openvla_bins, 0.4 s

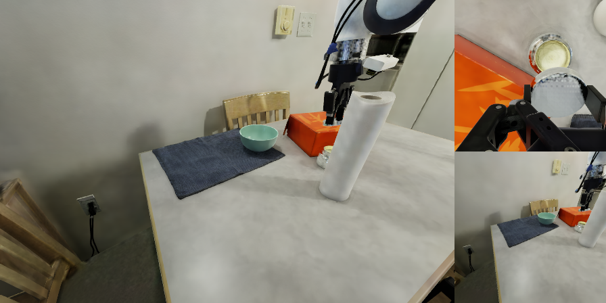R 345 -103 579, 8 89 44, -78 34 -53, 62. Camera 373, -2 -86 -51

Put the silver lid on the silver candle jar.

130 129 129 128 128 128 63
